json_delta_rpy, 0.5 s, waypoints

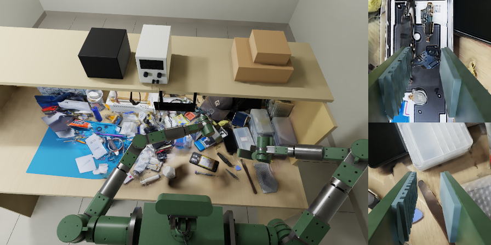R 437 -352 100, 46 -7 -88, -18 -98 -1, 21. L 586 -180 53, 25 -35 -90, -82 -57 0, 26. Camera -108 11 1195, 56 0 -83, 4 -100 3

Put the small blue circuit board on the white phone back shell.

{"right": {"position": {"x": -0.1, "y": 0.1, "z": 0.0}, "grip": 0.23}, "left": {"position": {"x": 0.8, "y": -1.9, "z": -11.4}, "rotation": {"roll": 0.2, "pitch": -0.6, "yaw": 0.0}, "grip": 0.17}}
